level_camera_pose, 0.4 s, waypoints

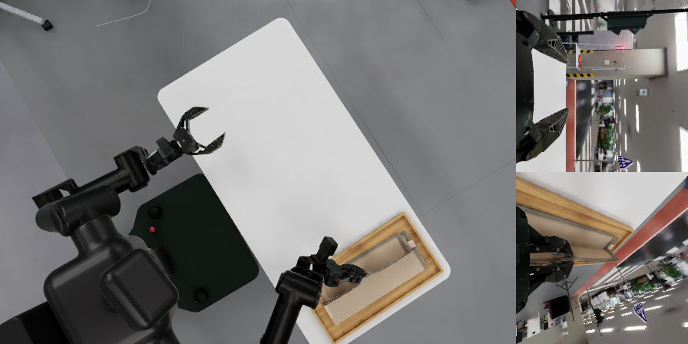R 366 1330 -256, 91 40 -10, 31 -82 -48, 9. L -120 1214 269, 83 -5 56, 56 0 -83, 94. Camera 1440, 0 100 7, 100 0 0
R592832186591540490531418452009 L470804317583495556556500417094

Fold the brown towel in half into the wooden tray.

R590835187592537488528415455000
